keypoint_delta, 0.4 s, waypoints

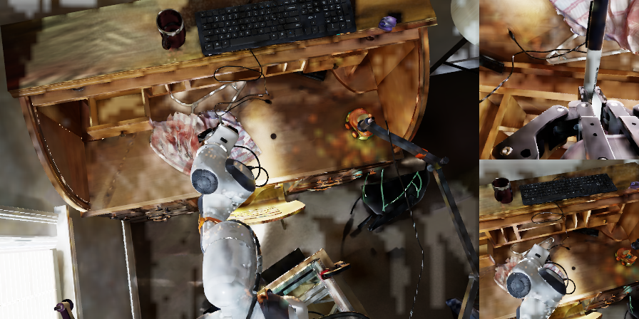R -61 1151 372, 8 75 66, -98 17 -8, 10. Camera 1385, 0 98 22, 100 0 0

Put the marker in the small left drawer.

R402459497421468530451475514
